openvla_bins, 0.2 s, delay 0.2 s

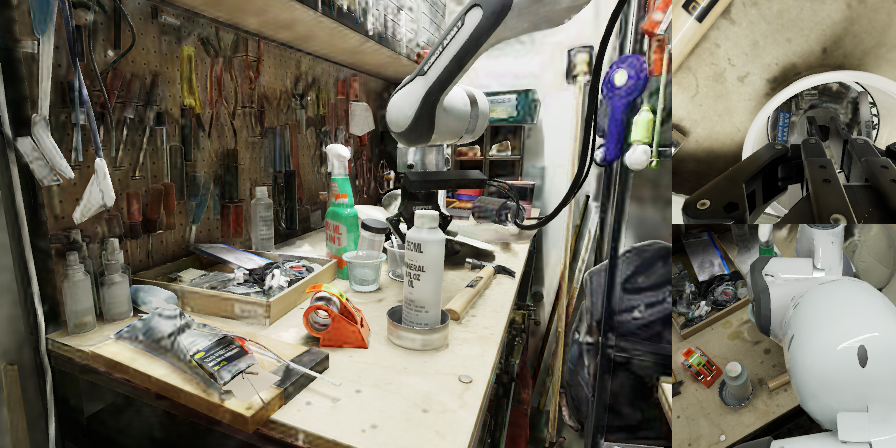R 165 67 833, 2 98 18, -98 6 -18, 14. Camera 264, -2 -98 -18

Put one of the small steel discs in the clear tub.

128 128 128 128 128 128 81
